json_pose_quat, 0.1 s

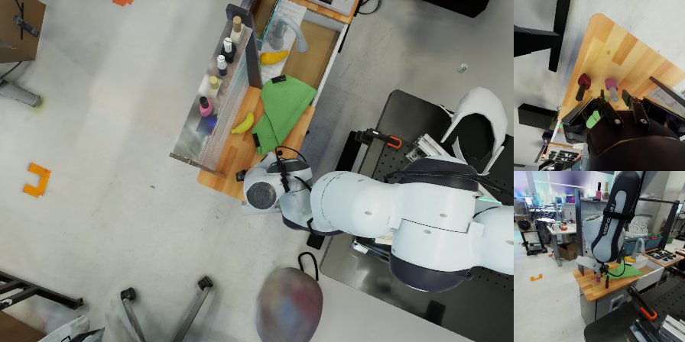R 608 101 62, 12 -20 -97, 86 51 0, 42. Camera 584 162 1259, 2 -5 -100, -91 -42 0
{"arm": {"position": [0.608, 0.101, 0.062], "rotation": [0.102, 0.492, 0.863, -0.059], "gripper": 0.042}}

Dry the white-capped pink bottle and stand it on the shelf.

{"arm": {"position": [0.610, 0.102, 0.059], "rotation": [0.104, 0.497, 0.860, -0.060]}}
